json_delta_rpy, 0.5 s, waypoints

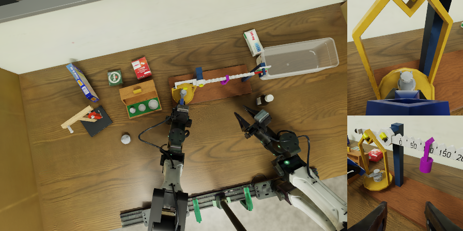R 352 -125 194, 87 45 -23, 46 -89 0, 37. L 443 80 116, 89 -35 -28, -37 -93 0, 14. Camera 330 135 935, 9 -1 -100, -22 -97 -1

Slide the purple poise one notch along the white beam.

{"right": {"position": {"x": -0.1, "y": 0.0, "z": 0.2}, "rotation": {"roll": 0.0, "pitch": 0.0, "yaw": 0.1}}, "left": {"position": {"x": -3.4, "y": 1.2, "z": -5.0}, "rotation": {"roll": 0.5, "pitch": 0.5, "yaw": -0.1}, "grip": 0.00}}
